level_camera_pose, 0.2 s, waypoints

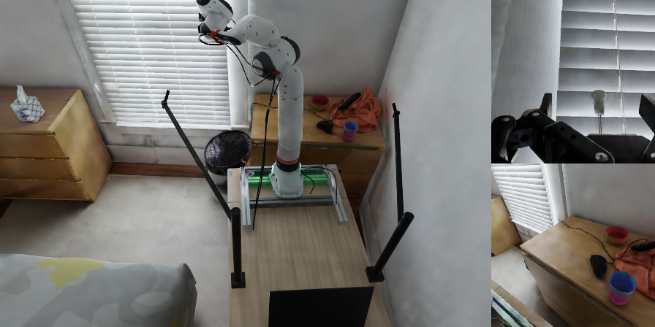R -171 727 1832, 5 63 78, -100 2 5, 89. Camera 1310, 0 71 71, 100 0 0
R457682708505563578400502505089

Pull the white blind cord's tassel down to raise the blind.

R454675709505556582400501506089
